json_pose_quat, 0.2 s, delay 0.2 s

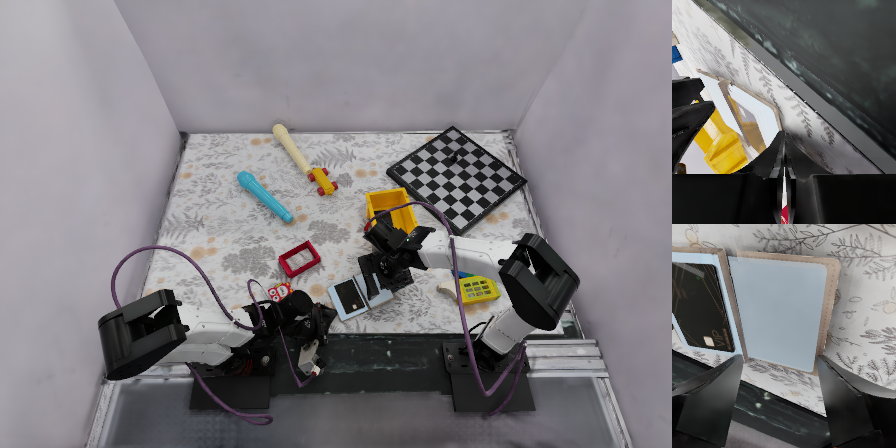R 167 -62 34, 11 27 -96, 36 -91 -22, 66. L 111 63 11, 11 -73 -67, -9 66 -74, 0. Camera -195 54 953, 53 0 -85, -1 -100 -1
{"right": {"position": [0.167, -0.062, 0.034], "rotation": [0.126, -0.973, -0.175, -0.078], "gripper": 0.066}, "left": {"position": [0.111, 0.063, 0.011], "rotation": [0.032, -0.063, 0.912, -0.405], "gripper": 0.000}}

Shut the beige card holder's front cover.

{"right": {"position": [0.154, -0.045, 0.063], "rotation": [0.318, -0.938, -0.137, -0.036], "gripper": 0.065}, "left": {"position": [0.111, 0.064, 0.009], "rotation": [0.029, -0.063, 0.913, -0.402]}}
